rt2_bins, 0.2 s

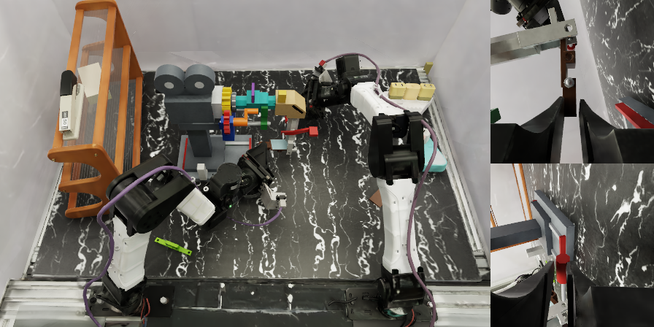R 510 -94 78, 19 87 -46, 0 -47 -88, 13. L 376 -14 90, 71 -68 -16, 0 24 -97, 13. Camera -172 -4 921, 52 4 -85, 2 -100 -4

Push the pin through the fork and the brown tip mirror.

0 128 128 128 128 128 128 255 130 126 128 129 131 119 255
